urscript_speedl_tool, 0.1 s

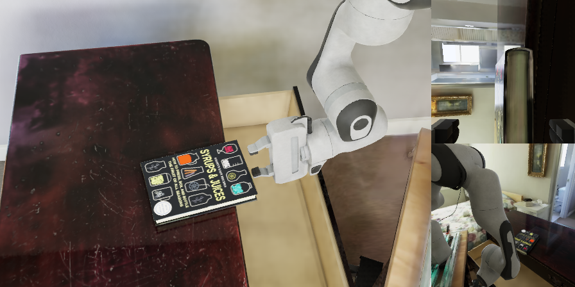R 84 945 639, -95 14 -28, 14 99 3, 78. Camera 978, 0 81 59, 100 0 0

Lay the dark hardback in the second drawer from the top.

speedl(in_tool([-0.001, 0.011, 0.051, 0.19, -0.03, 0.01]), a=5)
rq_move(1)
